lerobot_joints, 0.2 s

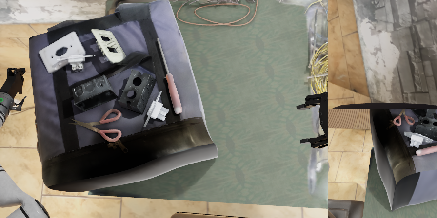R joints 55 51 -88 -73 -58 -109 130, 306 -157 528, -3 59 -81, 100 5 0, 61. L joints -24 -83 46 40 117 52 -203, 516 596 308, 82 9 -57, 58 -19 79, 0. Camera 156 0 1202, 25 17 -95, 4 -99 -16
{"right_j1.pos": 54.6, "right_j2.pos": 51.2, "right_j3.pos": -87.5, "right_j4.pos": -72.8, "right_j5.pos": -58.2, "right_j6.pos": -108.5, "right_j7.pos": 130.4, "right_grip.pos": 99, "left_j1.pos": -24.1, "left_j2.pos": -83.1, "left_j3.pos": 46.2, "left_j4.pos": 40.0, "left_j5.pos": 117.4, "left_j6.pos": 52.5, "left_j7.pos": -202.6, "left_grip.pos": 0}

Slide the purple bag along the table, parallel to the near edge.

{"right_j1.pos": 54.5, "right_j2.pos": 51.1, "right_j3.pos": -87.7, "right_j4.pos": -72.8, "right_j5.pos": -58.1, "right_j6.pos": -108.4, "right_j7.pos": 130.3, "right_grip.pos": 100, "left_j1.pos": -24.1, "left_j2.pos": -83.1, "left_j3.pos": 46.2, "left_j4.pos": 40.1, "left_j5.pos": 117.4, "left_j6.pos": 52.4, "left_j7.pos": -202.6, "left_grip.pos": 0}
